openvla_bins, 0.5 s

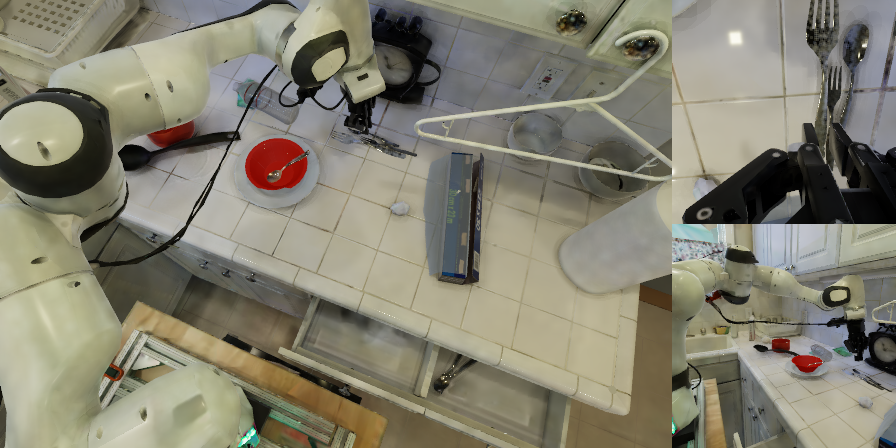R 69 -230 863, 19 42 89, 41 -86 31, 16. Camera 811, 0 -38 -93

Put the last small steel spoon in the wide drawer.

136 128 163 127 128 128 47
